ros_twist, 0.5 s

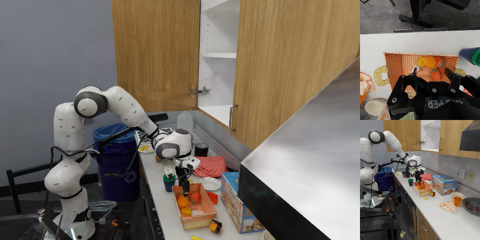R 494 154 135, 2 6 -100, -27 96 5, 88. Camera 487 -865 841, -1 96 -29, 100 1 0

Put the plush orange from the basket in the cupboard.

twist: {linear: {x: 0.000, y: 0.001, z: 0.001}, angular: {x: 0.00, y: 0.00, z: 0.00}}
gripper: {position: 0.088}
